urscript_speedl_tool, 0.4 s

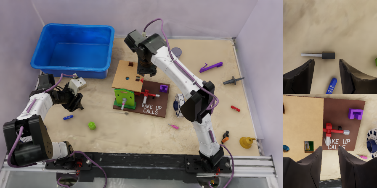R 39 764 515, 10 91 41, 99 -6 -11, 27. L -297 898 435, 47 76 44, 68 0 -74, 44. Camera 963, 1 88 47, 100 -2 0

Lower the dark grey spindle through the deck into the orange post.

speedl(in_tool([0.034, 0.216, 0.072, -0.11, -0.29, -0.96]), a=5) # right
rq_move(180) # right
speedl(in_tool([-0.001, 0.000, 0.000, -0.01, 0.00, 0.00]), a=5) # left
rq_move(129) # left
